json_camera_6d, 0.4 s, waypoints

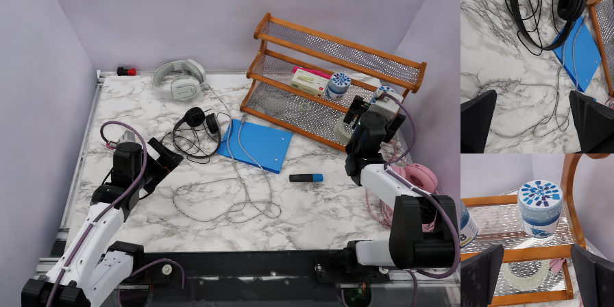R 422 -117 934, 53 -68 50, 84 46 -28, 80. L -180 37 927, 23 -37 90, 68 -60 -41, 89. Camera 961, 0 -50 -87
{"right": {"position": [0.422, -0.117, 0.934], "rotation": [0.037, -0.568, -0.822, 0.845, 0.457, -0.278], "gripper": 0.080}, "left": {"position": [-0.180, 0.037, 0.927], "rotation": [-0.693, -0.711, -0.116, 0.684, -0.600, -0.415], "gripper": 0.089}}

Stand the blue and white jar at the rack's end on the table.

{"right": {"position": [0.463, -0.162, 0.979], "rotation": [0.042, -0.573, -0.818, 0.854, 0.446, -0.268], "gripper": 0.080}, "left": {"position": [-0.180, 0.037, 0.927], "rotation": [-0.693, -0.711, -0.116, 0.684, -0.600, -0.415], "gripper": 0.089}}
